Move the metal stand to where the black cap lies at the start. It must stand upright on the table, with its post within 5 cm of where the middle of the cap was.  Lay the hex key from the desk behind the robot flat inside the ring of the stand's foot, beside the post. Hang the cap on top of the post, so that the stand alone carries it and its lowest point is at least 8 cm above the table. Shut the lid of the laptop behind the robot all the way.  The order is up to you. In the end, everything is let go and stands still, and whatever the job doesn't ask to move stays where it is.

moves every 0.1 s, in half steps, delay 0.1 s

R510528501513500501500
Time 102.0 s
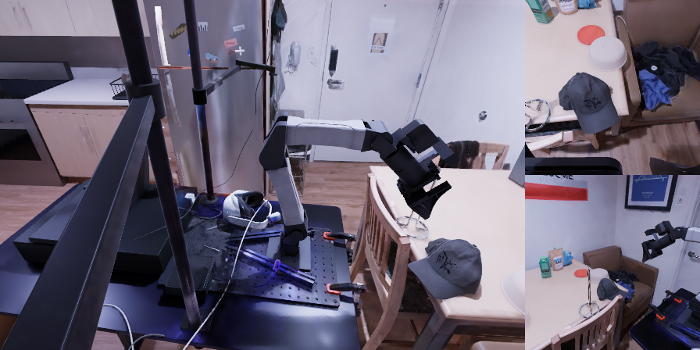C533 R609621390574567488484499401074

R521556500526500501500
R521566503530500502500
R524596505536500508494
R526612512542498510495
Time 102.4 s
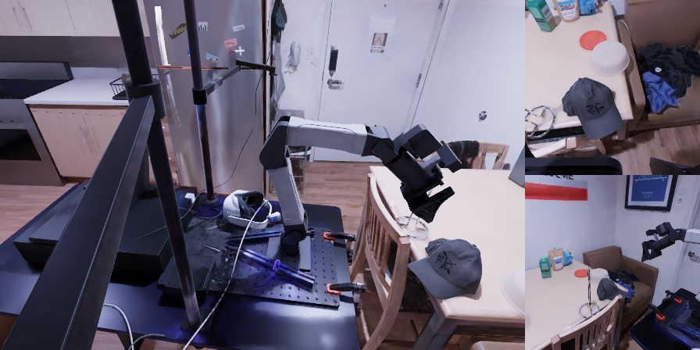C533 R612625389575565493483509402070

R525600514537496509500
R526598512542498507500
R529596515544496504500
R524586513540498503500
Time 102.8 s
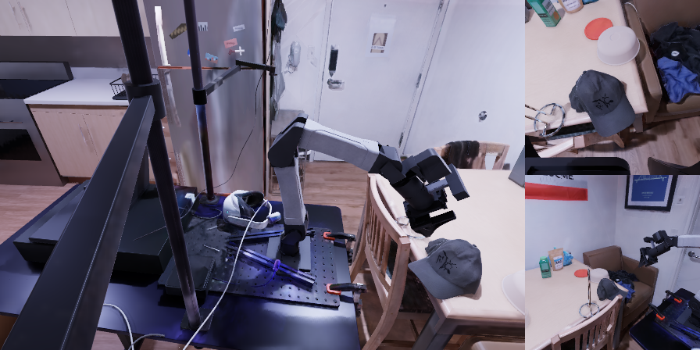C533 R617637389574567504482525405069

R522596514543498506493
R524596515544498504493
R522586514539498505500
R518592513541498504500
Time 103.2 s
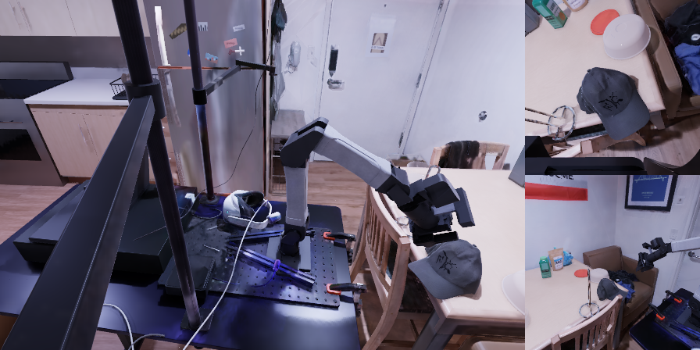C533 R621649389573566515481541411062

R518594516544498504500
R514584515540498503500
R511592515543498506493
R512592516546498506493
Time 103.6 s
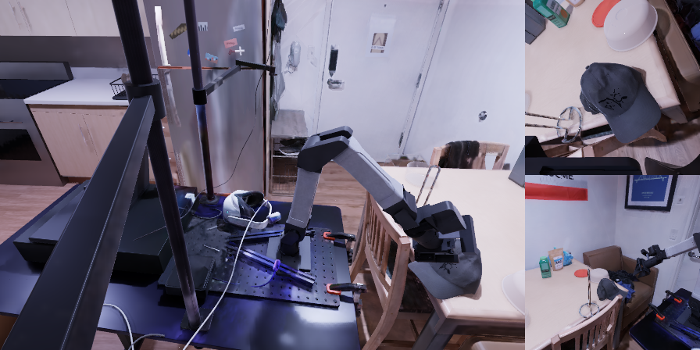C533 R625658389573564525481554418059

R511580515540498503500
R507586517541498504500
R508586518546498503500
R505574515540500503500
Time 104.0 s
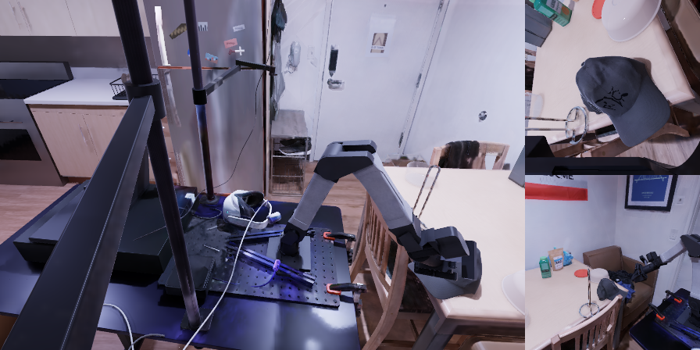C533 R629671390573558537481569430055

R502582515543500506494
R507578514544500501493
R506562511537500500500
R505564510538500502500
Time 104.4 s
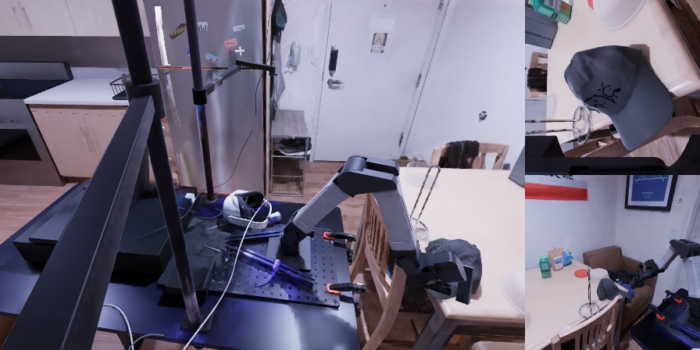C533 R630685391571553547477580445047

R509552508537500498500
R513550506535500496500
R502540507528500498500
R496534507526500501493
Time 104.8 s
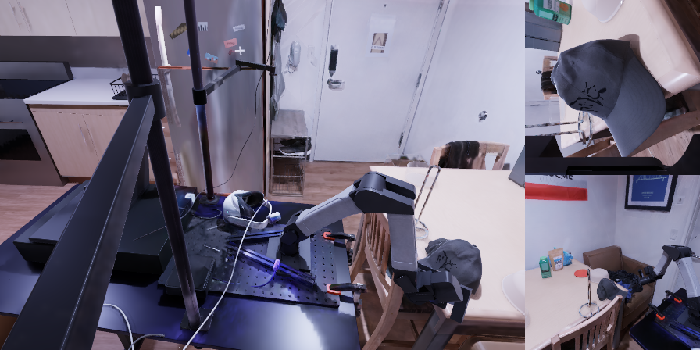C533 R632692392572546553477587457047

R498528506523498499493
R499532504521498500500
R493536505521500503500
R489534506520500504500
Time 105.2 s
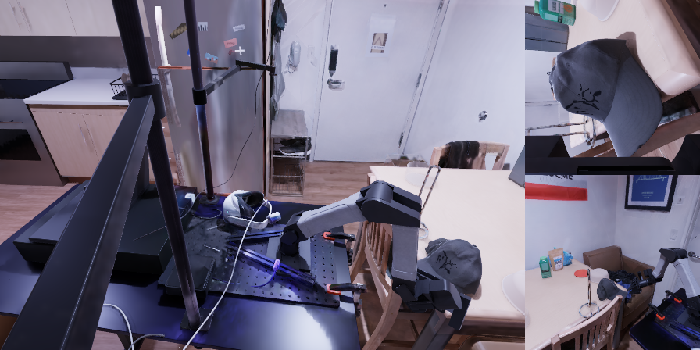C533 R634694392572540556479590462041

R489532506520500504500
R489532506517500505500
R488532505517500505500
R488528505516500506500
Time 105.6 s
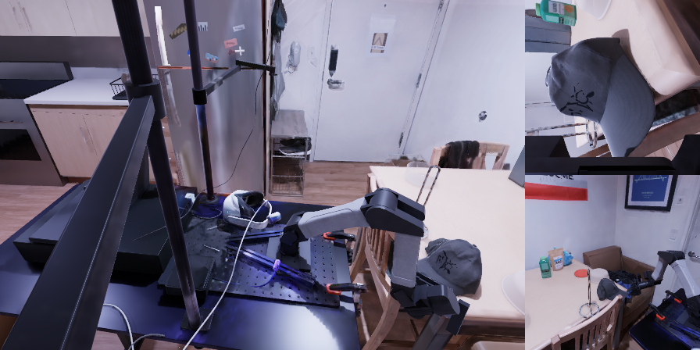C533 R634698393573537558479592468040

R486524504513498506500
R486520504512498505500
R483518504509498505500
R482522505509500505500
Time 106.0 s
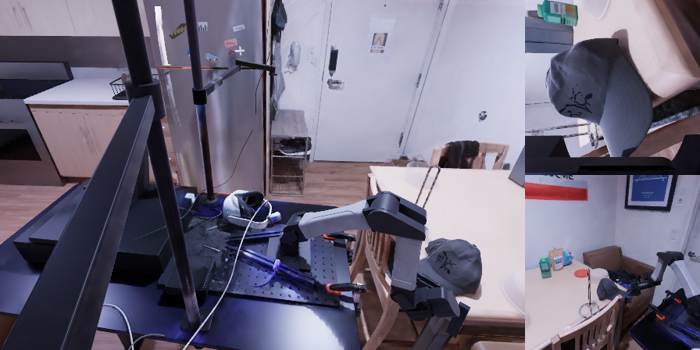C533 R635698393573535559479593470040

R479524506509500508500
R482520505508500507500
R485512505506500505500
R490504505
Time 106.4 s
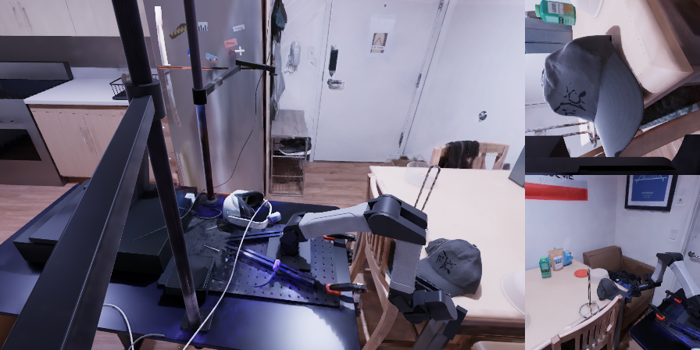C533 R633700393572535560478594473040

R493504505
R493504505
R495504503
R495504503
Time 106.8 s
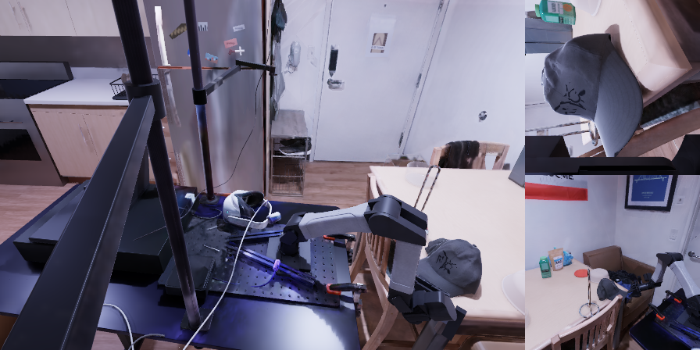C533 R633700393572535560477594474040

hold
hold
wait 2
R513506503
R523512510
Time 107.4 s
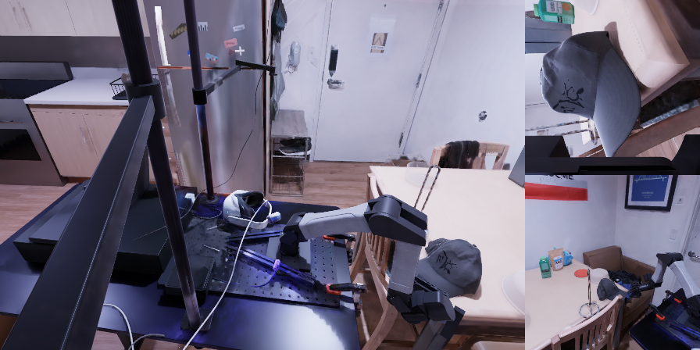C533 R632701393572535560477594474040

R535510518
R545502518497498497500
R551490518494498495500
R545488510492500493500
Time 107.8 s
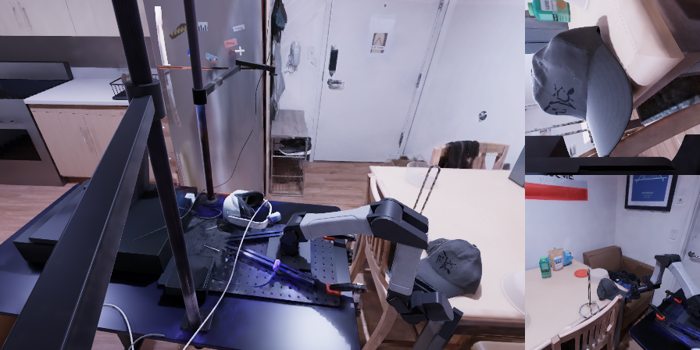C533 R634703397570534563475594476040

R539492505493502496500
R534496503494504498500
R537496506494504498500
R537496509494502498500
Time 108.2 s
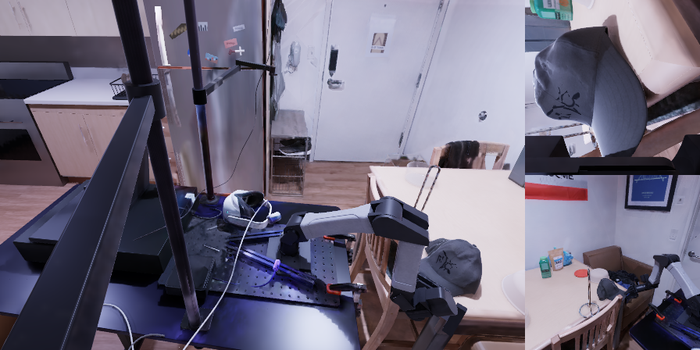C533 R637702398570534562476594476040

R537496509494502498500
R537496506494502498500
R530496502494502498500
R526496501494504498500
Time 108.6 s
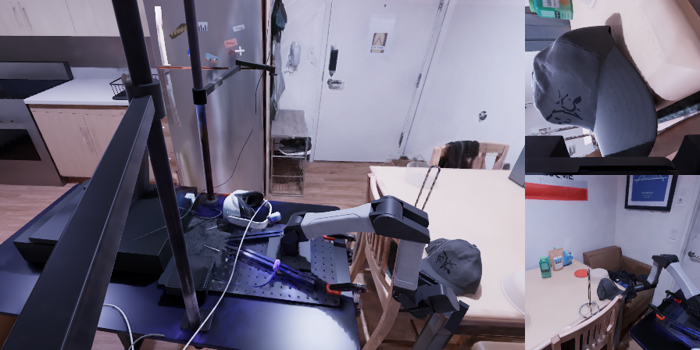C533 R639702400570534563476594475040

R523498499494504498500
R521498497494502498500
R520498499494502498500
R520498499494502498500
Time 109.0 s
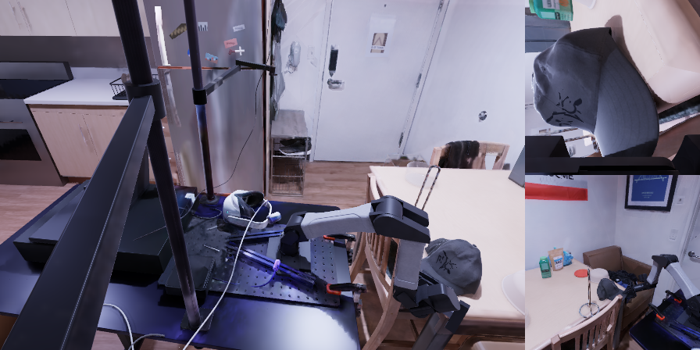C533 R640702399570535562476594475040

R518498500
R513498501
R507498501
hold
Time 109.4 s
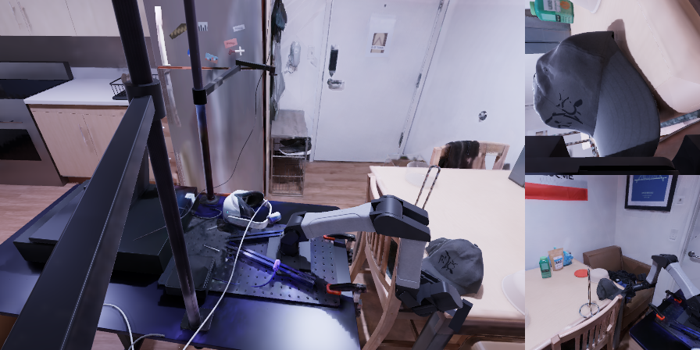C533 R642702399571535561477593473040

hold
hold
R499498502500500500460
R499496502500500500460
